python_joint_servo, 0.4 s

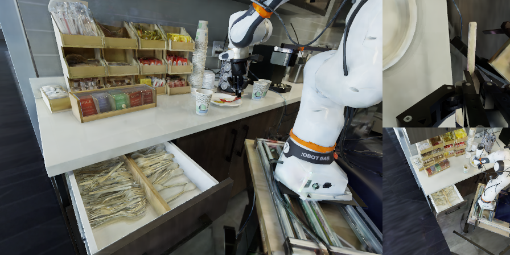R joints -3 -11 -59 -144 -24 131 -87, 180 -390 113, -20 -1 -98, -67 73 13, 8. Camera 301 515 361, 9 -89 -46, -98 -15 9
arm.servo_j([-0.044, -0.192, -1.022, -2.514, -0.423, 2.280, -1.518])
arm.gripper.move(0.008)

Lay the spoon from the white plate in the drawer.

arm.servo_j([-0.123, -0.402, -0.887, -2.660, -0.536, 2.224, -1.351])
arm.gripper.move(0.000)
